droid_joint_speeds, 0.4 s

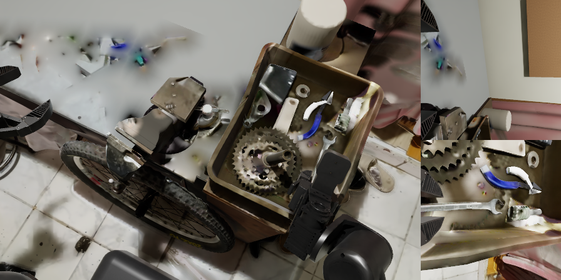R joints -25 -49 26 -116 -103 54 -67, 490 -249 781, 62 -4 -79, 3 -100 8, 25. L joints 25 11 50 -161 30 61 -35, 365 334 953, 93 -26 -27, -28 -96 -3, 94. Camera 233 -100 1569, 28 13 -95, 46 -89 1

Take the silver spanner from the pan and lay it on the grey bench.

[-0.02, 0.03, 0.03, 0.06, 0.07, 0.00, 0.06, 0.74, 0.00, 0.00, 0.00, 0.00, 0.00, 0.00, 0.00, 0.00]
